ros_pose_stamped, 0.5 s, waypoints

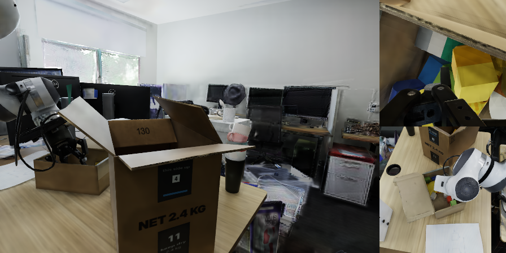R 444 100 69, 19 -50 -85, -68 56 -48, 49. Camera 136 -593 382, 80 57 -20, 59 -81 5
pose: {position: {x: 0.4445, y: 0.1005, z: 0.0689}, orientation: {x: 0.379, y: -0.883, z: 0.276, w: 0.013}}
gripper: {position: 0.0490}

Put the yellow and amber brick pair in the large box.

pose: {position: {x: 0.4440, y: 0.0996, z: 0.0688}, orientation: {x: 0.380, y: -0.882, z: 0.278, w: 0.016}}
gripper: {position: 0.0000}
